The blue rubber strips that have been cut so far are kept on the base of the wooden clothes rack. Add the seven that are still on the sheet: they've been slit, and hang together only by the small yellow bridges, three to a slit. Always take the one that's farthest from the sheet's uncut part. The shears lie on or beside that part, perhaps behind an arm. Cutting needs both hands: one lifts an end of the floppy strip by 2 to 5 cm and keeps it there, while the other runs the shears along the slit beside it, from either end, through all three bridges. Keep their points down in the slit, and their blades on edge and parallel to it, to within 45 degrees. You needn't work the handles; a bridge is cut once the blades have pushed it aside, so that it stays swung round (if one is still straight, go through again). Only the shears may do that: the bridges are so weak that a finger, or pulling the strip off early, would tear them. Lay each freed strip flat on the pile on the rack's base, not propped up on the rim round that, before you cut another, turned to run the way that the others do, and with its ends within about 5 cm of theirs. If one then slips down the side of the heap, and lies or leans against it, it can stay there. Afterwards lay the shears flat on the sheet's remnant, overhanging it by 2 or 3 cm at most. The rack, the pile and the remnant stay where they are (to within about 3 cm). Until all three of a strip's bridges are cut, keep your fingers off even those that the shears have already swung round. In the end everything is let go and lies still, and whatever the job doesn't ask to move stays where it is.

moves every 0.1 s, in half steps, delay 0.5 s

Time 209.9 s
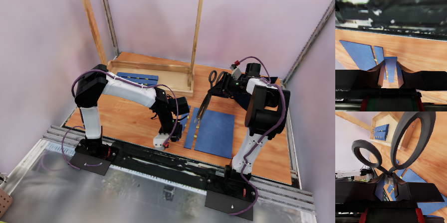C550 R552668421429542556562576521025 L510696370523594474408529526036

R505498506 L456416539515462504490
R507498510 L444380555520448500490
R508498516 L440364577524434498490
R508496519 L435366594525426496490
R508496519 L427378608527422498490
R507494518 L422388611527420500490
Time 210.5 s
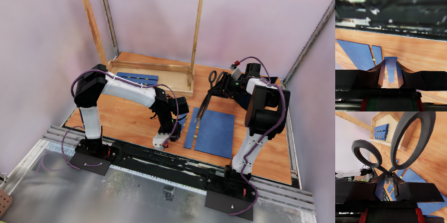C550 R552668421429542556562576521025 L507694371521595477406526523036

R510494517 L420386610530420500490
R510494517 L423382607531420498490
R511496518500502500490 L420380607532420497490
R511496518 L417378608532420497490
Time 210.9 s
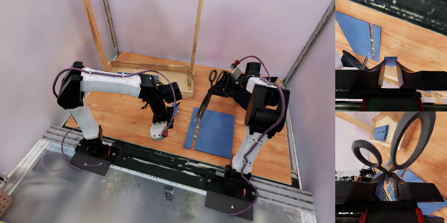C550 R552668423429542556562576521025 L500676381527596493404527501036

R512496521 L416376610534420495490
R514496525 L417378608535422496490
R514496528 L416396617536422499490
R515498526 L415414621533420502490
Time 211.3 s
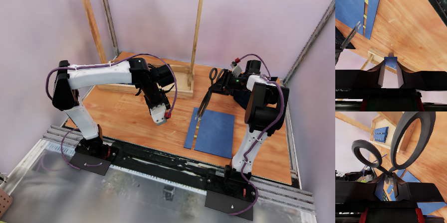C550 R553667425429542556562576521025 L491661396525596514409528470036

R515498526 L411440633532422504490
R514496525 L413454640532426504490
R514496525 L415468644532430504490
R514494525502500501490 L420474647535434503490
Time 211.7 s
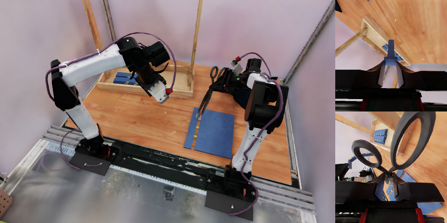C550 R555667429429542556562576521025 L481643411519592535426537444036

R513496522 L425474648536436502490
R510496520 L428474653540436500490
R508496516 L431482650539438501490
R506496515 L431494643536440502490
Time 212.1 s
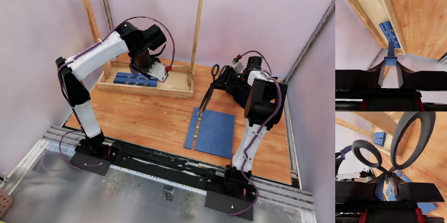C550 R557668433429543556562576520025 L468636429501587549449543425036

R506496515 L443540600517458508490
R508496513 L452578561500474510490
R509496514 L485598534490488507490
R509496514 L514610525486496505490
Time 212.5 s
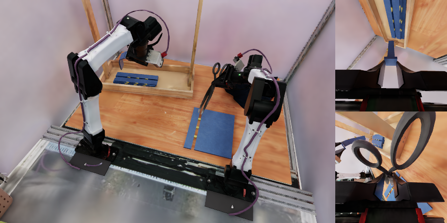C550 R559668437430543557562576520025 L457637450482582554472548417036

R508496513 L559600534494500495490
R508496513 L590594537497502488490
R504494508 L609582538502504481490
R502492504 L623570539505506476490
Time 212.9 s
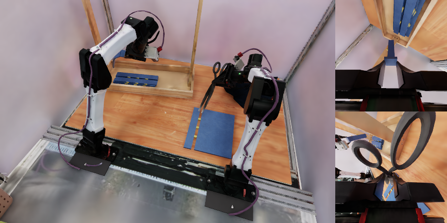C550 R560669439430543557562576520025 L449646463468581550486548413036

R500490500 L613562542509506474490
R498490499 L600564547510504473490
R500490500 L580570550510504473490
R500490500 L571576553510504473490
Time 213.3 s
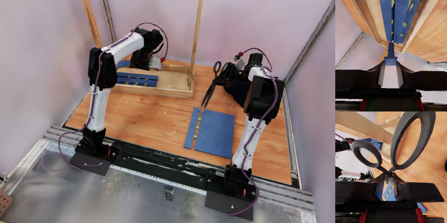C550 R561670442430543557562576520025 L454663466466585541485538409036

R500494500 L559568554506504475490
L549566551501504478490
L539564549493504482490
L531554548490504483490
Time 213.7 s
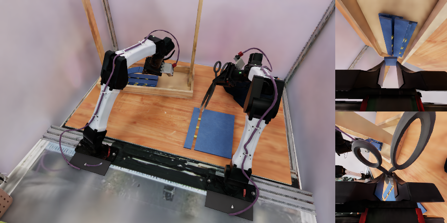C550 R561670442430543557562576520025 L470676469476588540483537409036

L520528540494502485490
L509508524496502492490
L503496512
L503494510
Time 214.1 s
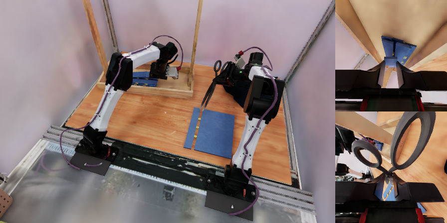C550 R561669442429542557562576521025 L478688474484591539485537408036

L502498511
L502498511
L502496511
L500498510
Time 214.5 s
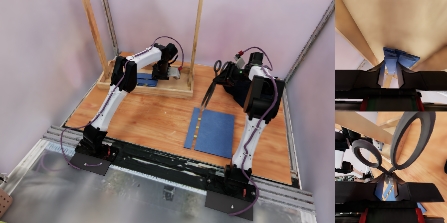C550 R561669442429542557562576521025 L481694478489593535487534407036

L498498509
L500498507
L500498507
L501498506
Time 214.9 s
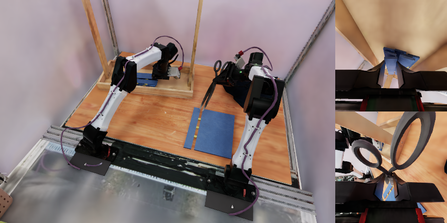C550 R561669442429542557562576521025 L481693478490593535486533407036

L502500504
hold
hold
hold
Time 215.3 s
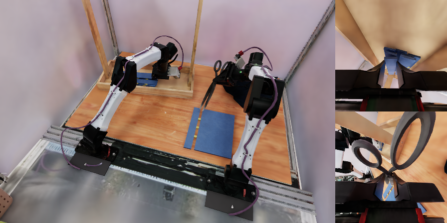C550 R561669442429542557562576521025 L481693479490593535486533407036

hold
hold
L500500500500500500514
L500500500500500500509
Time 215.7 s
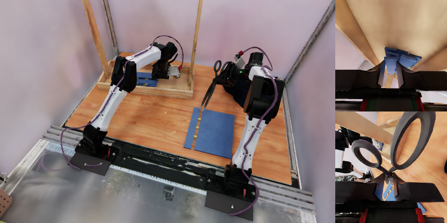C550 R561669442429542557562576521025 L481693479491593536486534407036

L500500500500500500508
hold
L498500496
L498500496
L498502496
